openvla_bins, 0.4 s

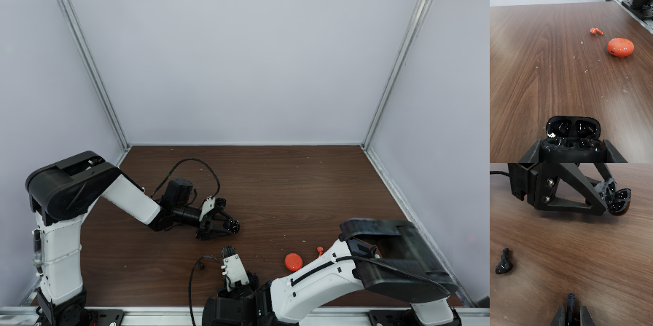R -38 302 635, -31 -13 94, 93 -24 27, 14. L -54 197 729, 93 30 22, -4 66 -75, 50. Camera 655, -1 -77 -64

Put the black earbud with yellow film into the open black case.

140 98 106 130 112 95 25 128 128 128 127 128 130 104
